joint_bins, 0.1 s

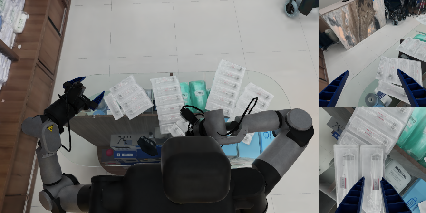R joints -70 -66 61 -146 111 -82 147, 263 -104 81, 23 18 -96, 62 -78 0, 28. L joints -5 47 35 -116 -94 -72 -50, 440 318 223, 75 -51 -41, -62 -77 -17, 98. Camera 21 58 1134, 33 -2 -94, -4 -100 1

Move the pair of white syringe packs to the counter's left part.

128 129 128 128 128 128 128 44 128 128 128 128 128 128 128 242
